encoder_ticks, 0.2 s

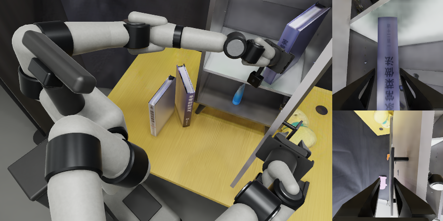R joints -117 118 -113 -119 -100 -11 10, 308 -396 523, 94 6 -35, -7 100 0, 32. L joints -70 -14 -58 -59 -89 -18 -59, 620 -215 459, 85 -8 -52, 9 100 0, 59. Camera -106 -365 1064, 41 38 -83, 69 -73 1
711,3387,765,698,909,1923,2159,32,1249,1888,1390,1380,1034,1839,1375,59

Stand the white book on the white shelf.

711,3387,765,698,909,1923,2159,32,1252,1917,1378,1332,1053,1848,1353,60
